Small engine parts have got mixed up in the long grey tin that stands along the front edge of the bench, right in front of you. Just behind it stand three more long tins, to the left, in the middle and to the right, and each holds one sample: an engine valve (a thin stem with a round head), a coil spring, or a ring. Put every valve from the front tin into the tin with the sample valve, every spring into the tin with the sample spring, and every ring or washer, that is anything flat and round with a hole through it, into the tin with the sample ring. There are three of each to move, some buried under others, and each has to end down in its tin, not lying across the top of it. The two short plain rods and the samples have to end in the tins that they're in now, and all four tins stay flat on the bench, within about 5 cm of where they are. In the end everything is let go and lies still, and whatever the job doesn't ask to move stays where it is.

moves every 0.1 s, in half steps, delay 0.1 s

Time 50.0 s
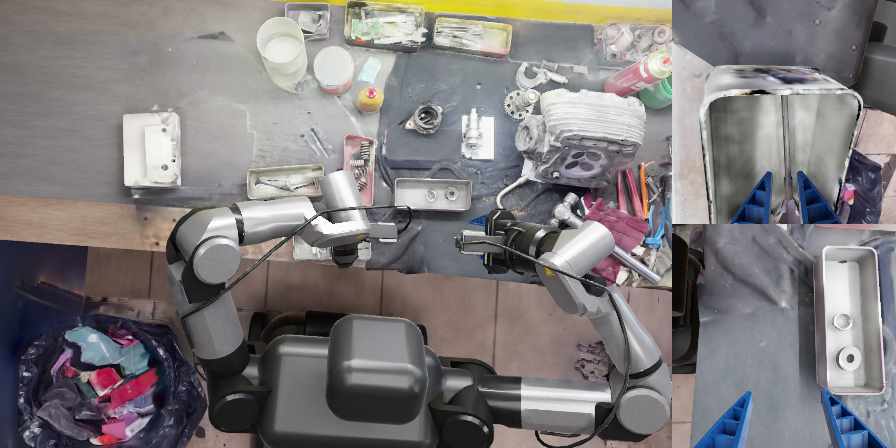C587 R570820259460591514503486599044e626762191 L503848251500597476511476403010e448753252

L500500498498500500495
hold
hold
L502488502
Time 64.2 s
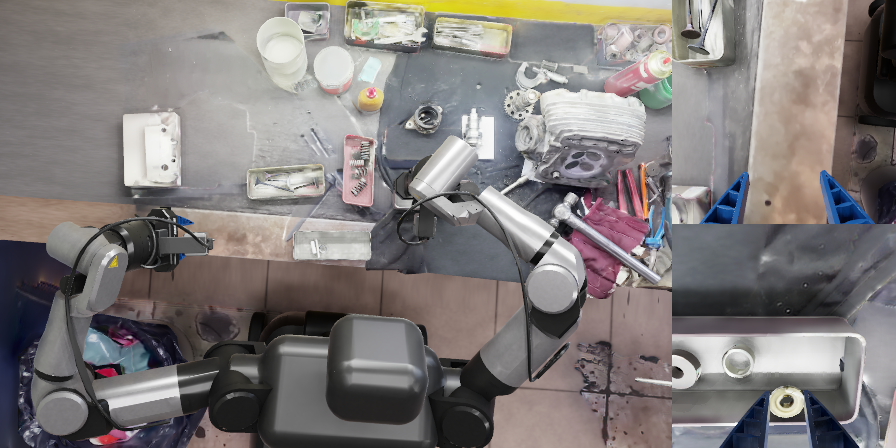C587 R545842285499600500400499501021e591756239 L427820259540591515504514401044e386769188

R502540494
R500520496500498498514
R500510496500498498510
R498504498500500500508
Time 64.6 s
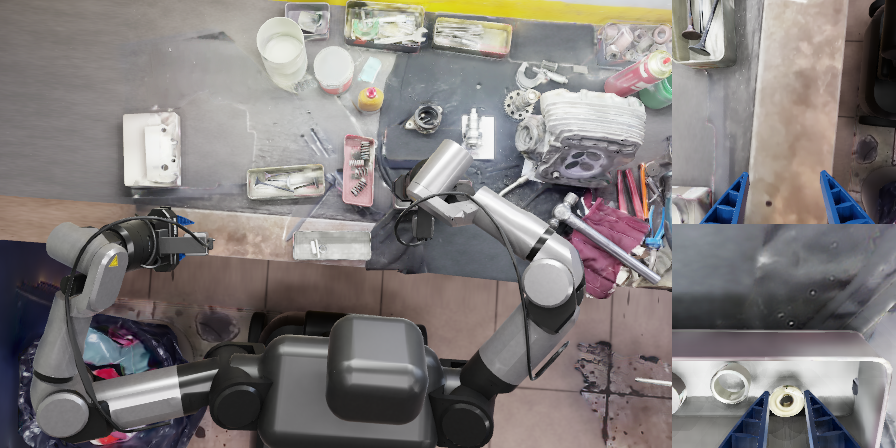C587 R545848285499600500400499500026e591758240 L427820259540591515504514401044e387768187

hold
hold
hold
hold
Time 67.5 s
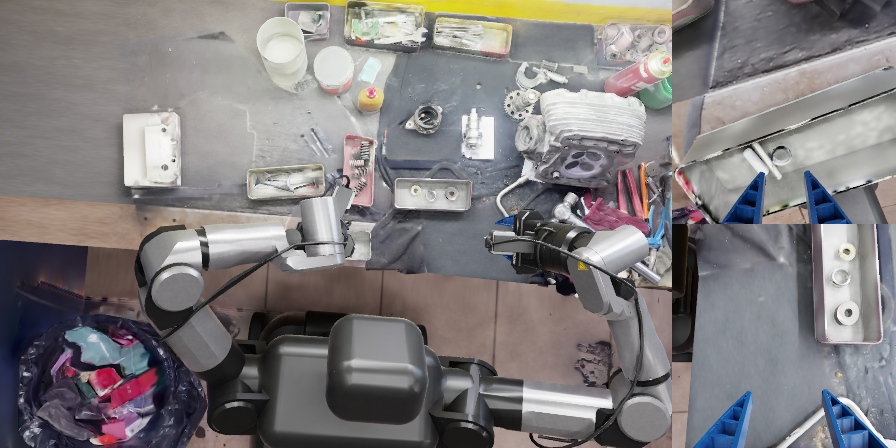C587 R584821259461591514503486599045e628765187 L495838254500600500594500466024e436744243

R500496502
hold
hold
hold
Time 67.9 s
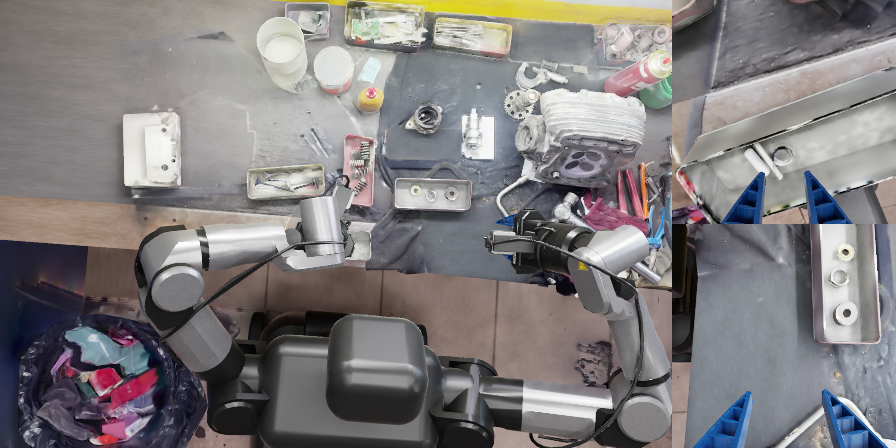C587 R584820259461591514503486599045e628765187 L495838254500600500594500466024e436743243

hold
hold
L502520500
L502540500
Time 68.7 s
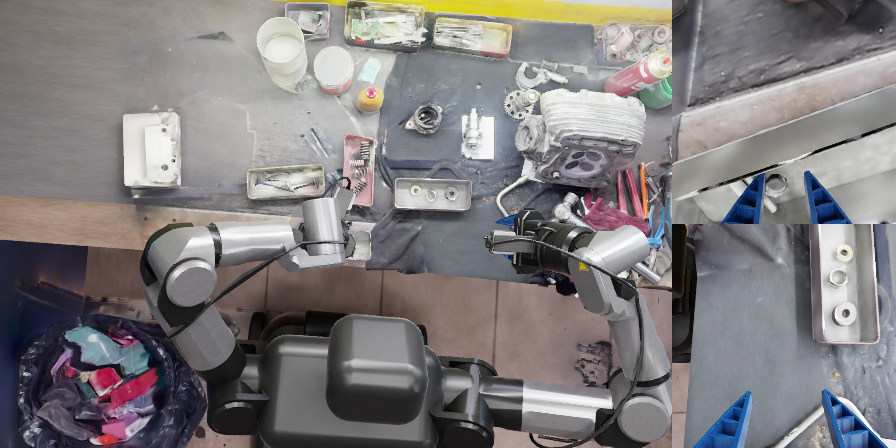C587 R584820259460591514503486599045e628765187 L496846254501600499594499466024e440744244

L498512500
L498504498
L496502494
L491502489
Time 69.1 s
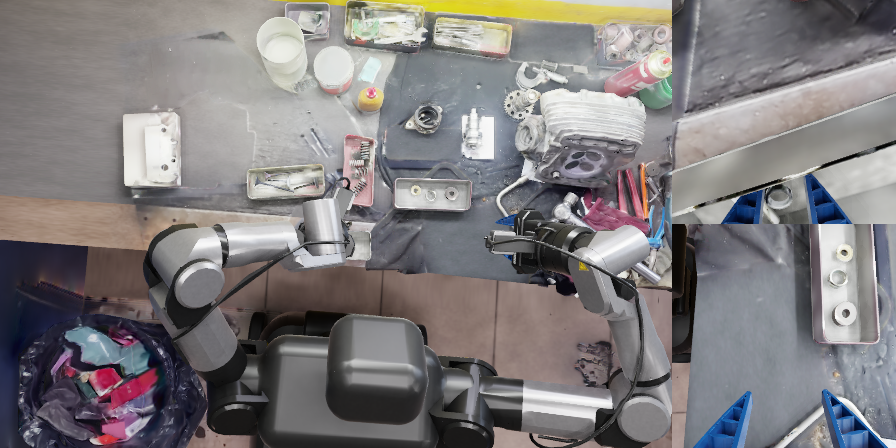C587 R584820259460591514503486599045e628765187 L496848254500600500594500466024e443742243

L489502487e508476479
L489502487e514470475
L492500495
L496500498
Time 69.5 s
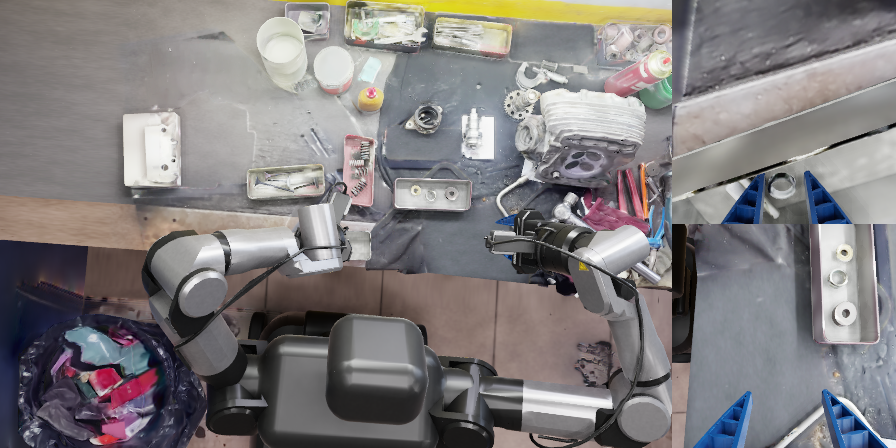C587 R584820259460591514503486599045e628765187 L494849252500600500594500466024e444739241

hold
hold
L498500498500498500476
L498500498500498500476
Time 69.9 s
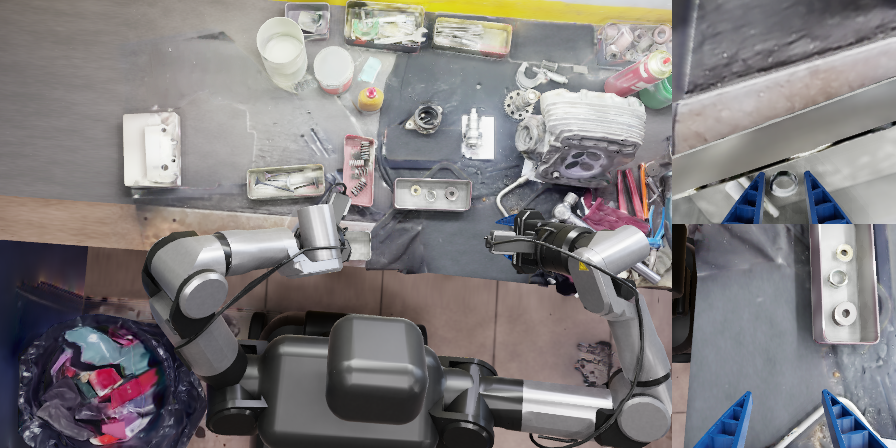C587 R584820259460591514503486599045e628765187 L494849252500600500594500466020e444739240

L500500500500500500484
L500500500500500500484
L500500500500500500485
L500486500
L500472500
L502464502
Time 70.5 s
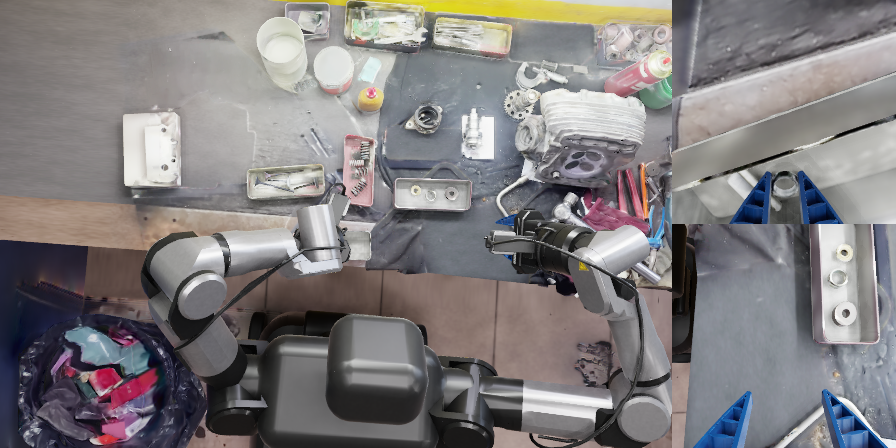C587 R584820259460591514503486599045e628765187 L493847252500600499594500466016e443738239

L502462502e500474472
L502456502e501470466
L500452506
L500470504
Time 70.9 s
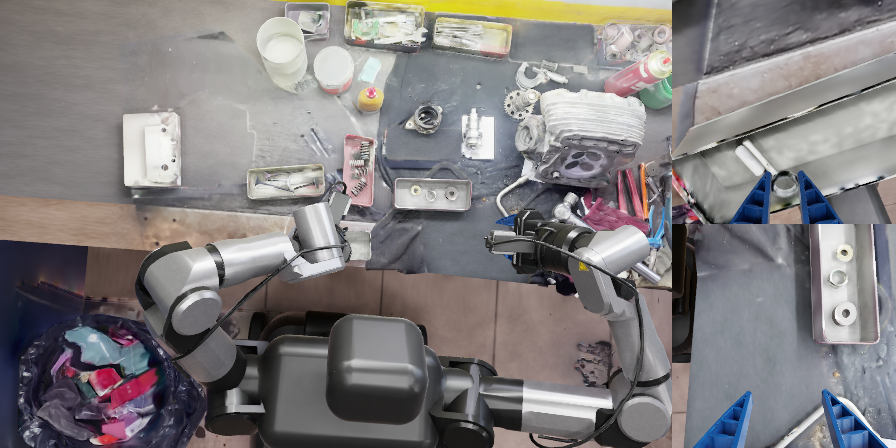C587 R584820259460591514503486599045e628765187 L494839251500600499594500466016e442734235

L502488502
hold
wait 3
L525498516501516492490
L548496530501530484490
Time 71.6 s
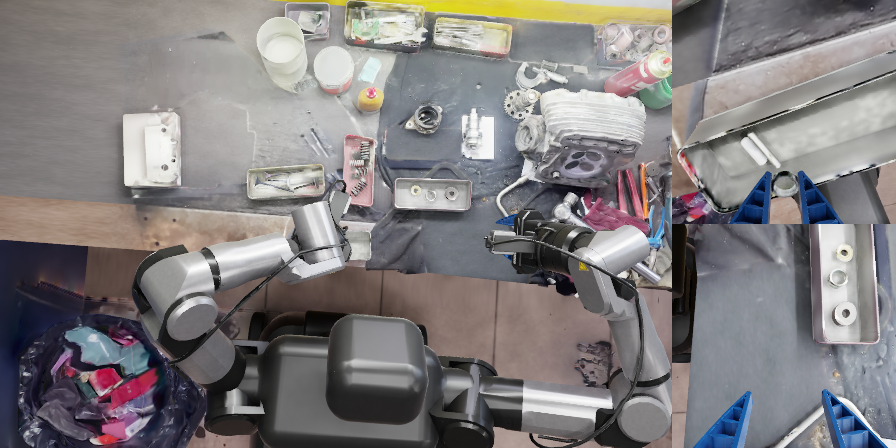C587 R584820259460591514503486599045e628765187 L494836252501600500593499464016e441734234

L572494547502542476490
L582496554504550472490
L589496555506550469490
L589496555508550469490
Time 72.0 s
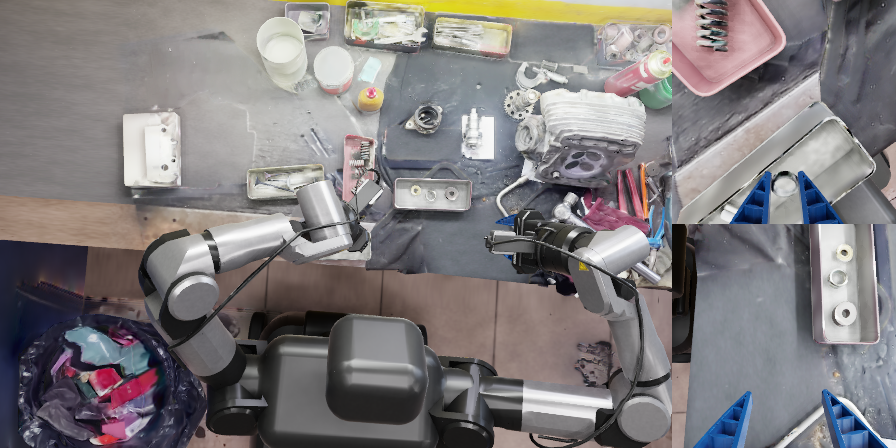C587 R584820259460591514503486599045e628765187 L509835262518598499575485435016e442740241

L589494555512550469490
L587496556514548469490
L587496556518548469490
L587496556520546468490
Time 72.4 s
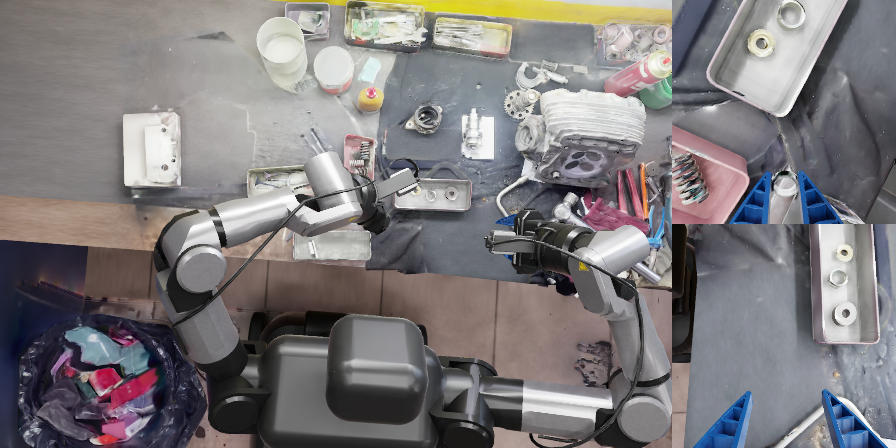C587 R584820259460591514503486599045e628765187 L527833274539592498541480411016e444750250

L571506543516536475490
L555518532513526481490
L529540516505514490490
L510556505e503542516
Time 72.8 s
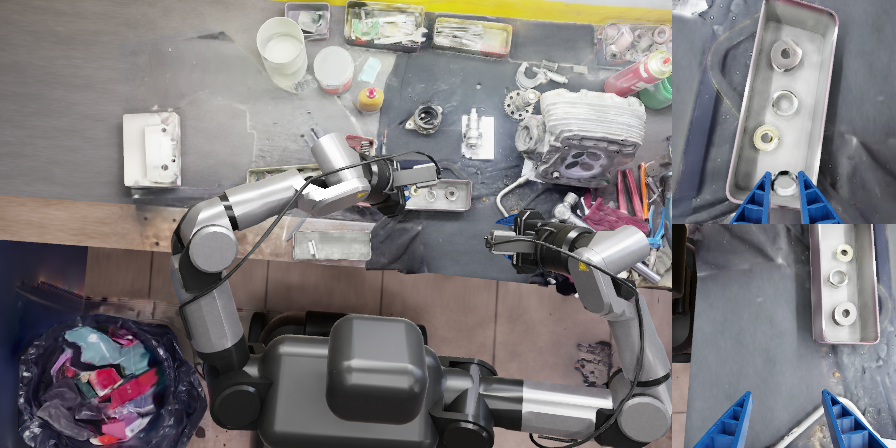C587 R584820259460591514503486599045e628765187 L540835282553585496515487402016e447761255

L502550500
L502536496
L502520496500500500514
L500512498500500502510
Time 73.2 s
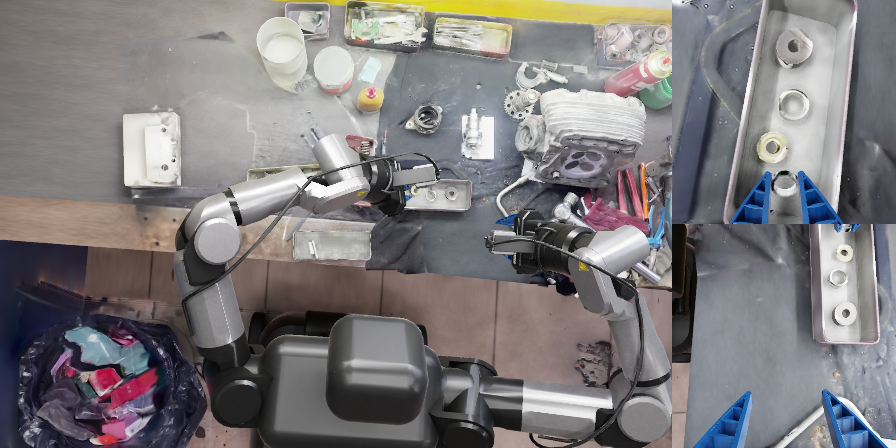C587 R584820259460591514503486599045e628765187 L541843282554584496514486402017e448766257

L502504498500500502507
hold
hold
L498504500
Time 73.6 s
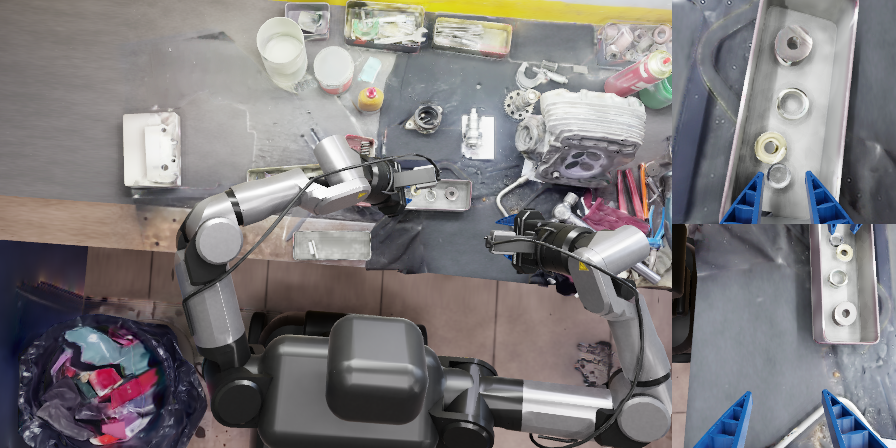C587 R584820259460591514503486599045e628765187 L541843282554584496514486402026e448766257

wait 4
L494482500
L490464501
L484436503502498498540
L480424502502500498540
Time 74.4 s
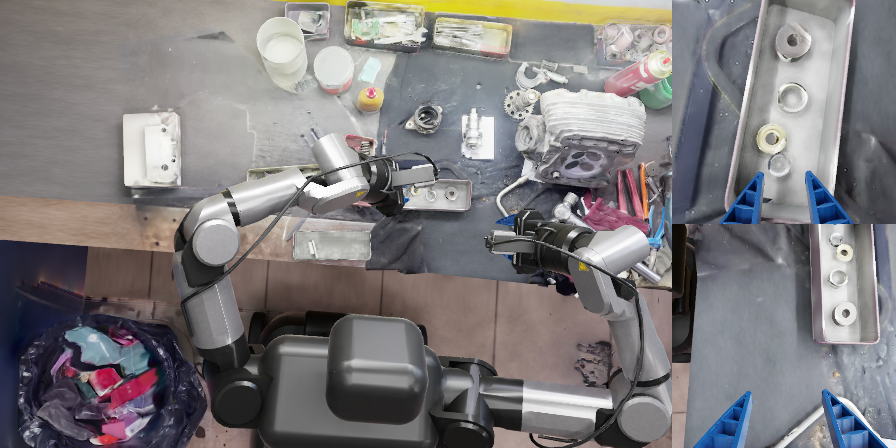C587 R584820259460591514503486599045e628765187 L539839282553585496514486402032e447764257

L470420502502500498531
L462422501500500498512
L466438501
L478454502
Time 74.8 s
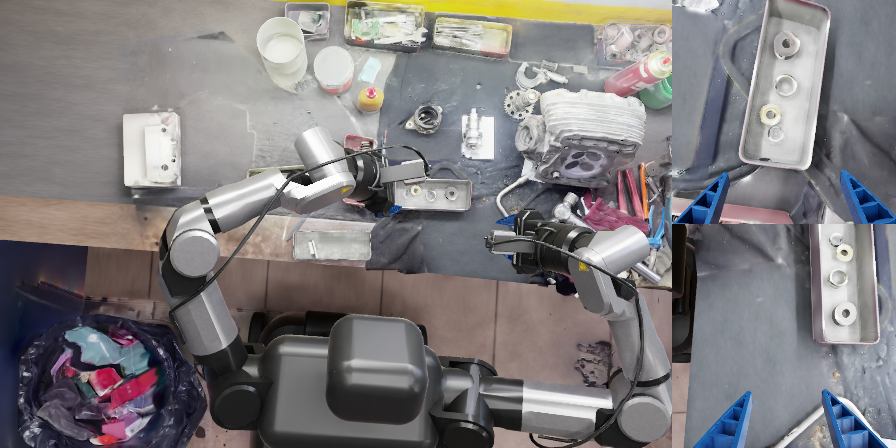C587 R584820259460591514503486599045e628765187 L531824282553585496515486402069e441758253

L490476501
L498488500
L500496498
L500496500
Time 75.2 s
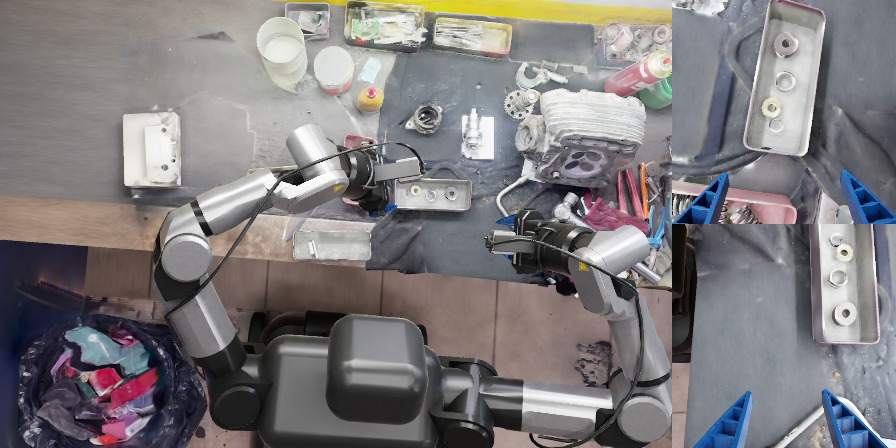C587 R584820259460591514503486599045e628765187 L530821282553585496514486402069e439757252

L500496500
L500496500
hold
hold
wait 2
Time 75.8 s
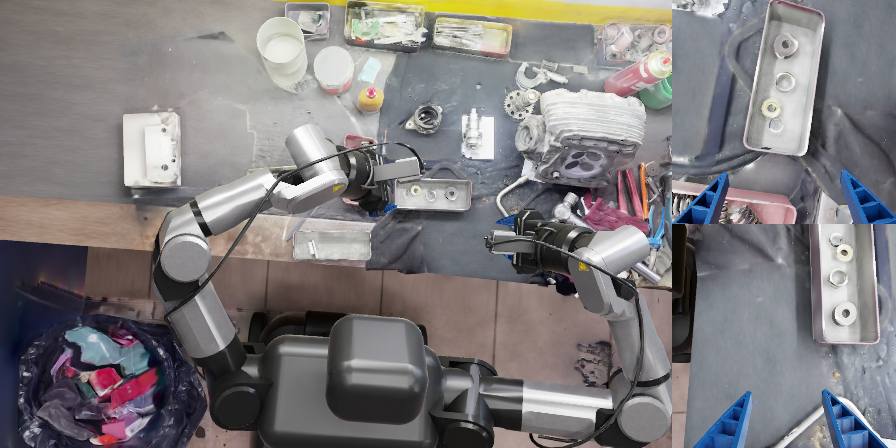C587 R584820259460591514503486599045e628765187 L530821282554584496514486402070e438756252

hold
hold
hold
hold
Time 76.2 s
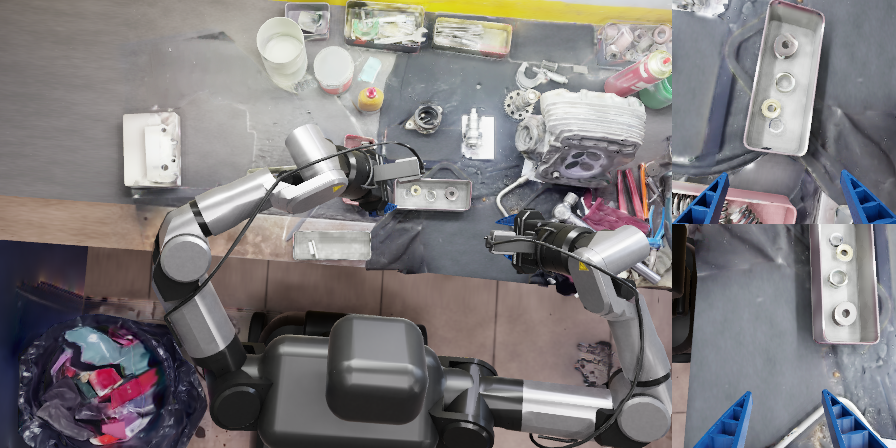C587 R584820259460591514503486599045e628765187 L530821282554584496514487402070e438756252

hold
hold
hold
hold
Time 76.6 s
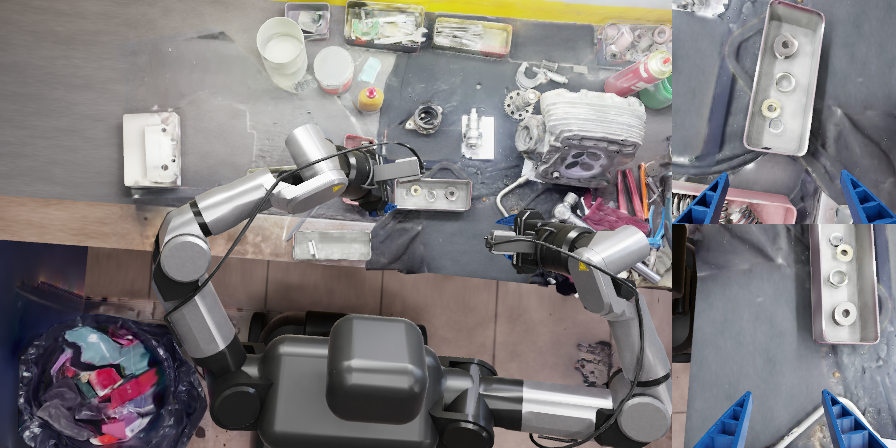C587 R584820259460591514503486599045e628765187 L530821282554584496514486402070e438756252

hold
hold
hold
hold
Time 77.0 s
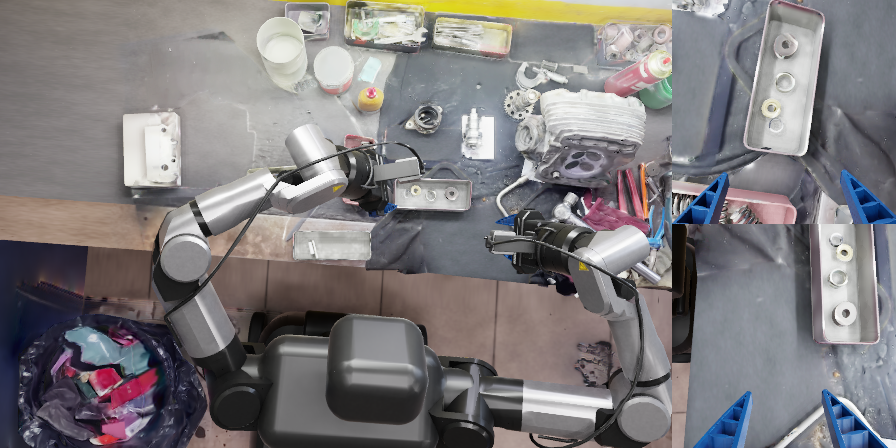C587 R584820259460591514503486599045e628765187 L530821282554584496514486402070e438756252

done
